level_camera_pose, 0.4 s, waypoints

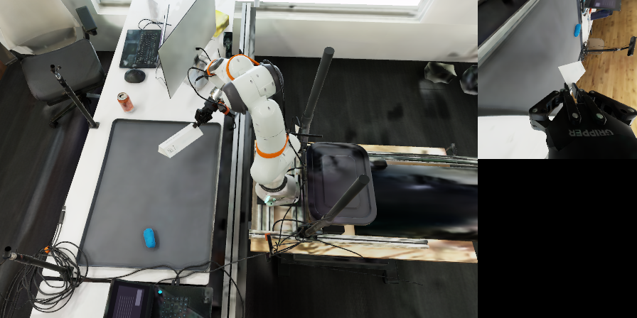R -217 1314 863, -62 51 -60, -39 -86 -33, 15. Camera 1463, 0 89 46, 100 0 0
R446828466438551440461414467015

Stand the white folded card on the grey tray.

R422836430442553438461415465000
